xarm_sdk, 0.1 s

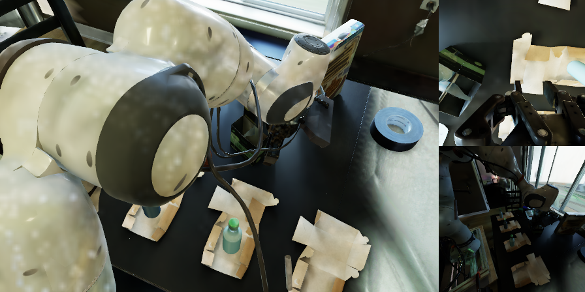R 519 -176 207, -6 11 -99, -100 0 6, 38. Camera 0 -175 955, 56 14 -81, 24 -97 0
arm.set_servo_cartesian([518.8, -176.2, 207.0, 176.3, 6.2, -90.6])
arm.set_gripper_position(368)

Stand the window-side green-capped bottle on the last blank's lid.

arm.set_servo_cartesian([584.0, -166.6, 226.6, 178.4, 4.8, -77.7])
arm.set_gripper_position(430)
